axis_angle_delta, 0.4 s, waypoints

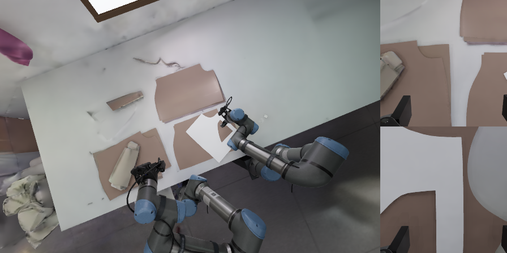R 440 -205 34, 0 0 -100, 44 -90 1, 88. L 372 358 425, 47 -1 -88, -1 -100 1, 88. Camera 409 122 1238, 8 -3 -100, -37 -93 0

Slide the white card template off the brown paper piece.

right position: -0.2 0.1 -0.2; rotation: 0.02 0.46 0.89 0.1; gripper: 4.5
